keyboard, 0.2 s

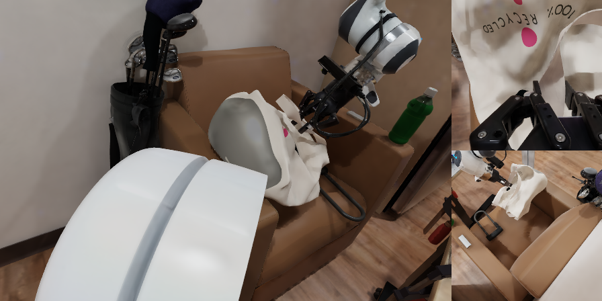R 253 376 645, -63 77 -11, -39 -19 90, 33. Camera 482, 6 60 80, 100 -9 0

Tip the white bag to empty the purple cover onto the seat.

> d2 f5 w2 i1 l1 x33
